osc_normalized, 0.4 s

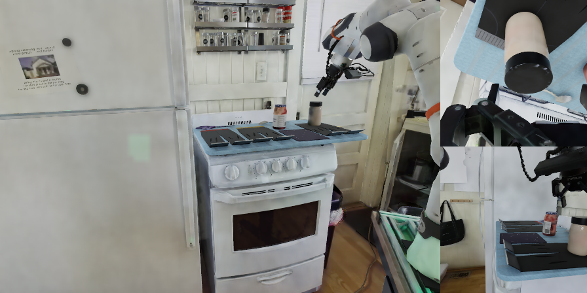R 691 313 209, 20 44 -88, -91 42 1, 88. Camera -641 331 311, 88 37 -28, 38 -92 -4

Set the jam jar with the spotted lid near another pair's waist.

[-0.307, 0.444, -0.021, 0.094, -0.068, -0.430, -1.00]
